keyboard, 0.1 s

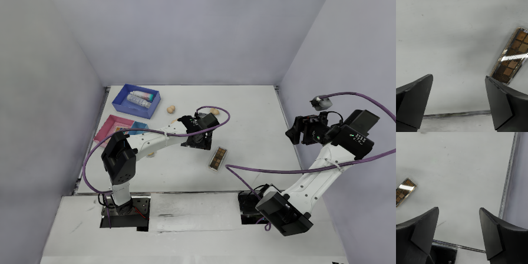R 383 556 346, -18 57 80, 97 -1 22, 61. L 4 742 375, 4 90 43, 99 2 -13, 78. Camera 855, 1 86 52, 100 -2 0

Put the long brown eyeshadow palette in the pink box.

L> d14 f1 s3 e3
